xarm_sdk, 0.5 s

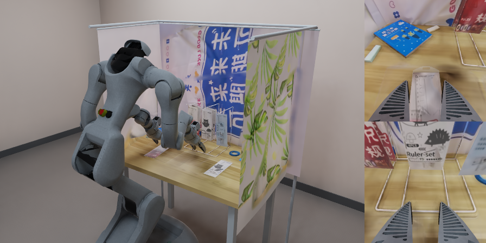R 545 11 22, 63 6 -78, 9 -100 -1, 67. L 436 241 32, 62 12 -77, 18 -98 0, 82. Camera -992 -1146 915, 72 61 -34, 65 -76 0
right.set_servo_cartesian([545.2, 10.8, 21.5, -179.2, -39.2, 4.5])
right.set_gripper_position(472)
left.set_servo_cartesian([435.9, 240.9, 31.5, -179.8, -39.4, 10.3])
left.set_gripper_position(581)

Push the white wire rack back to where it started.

right.set_servo_cartesian([533.3, 9.6, 18.3, -179.9, -38.2, 5.4])
right.set_gripper_position(466)
left.set_servo_cartesian([436.2, 240.7, 31.6, -179.8, -39.4, 10.3])
left.set_gripper_position(578)
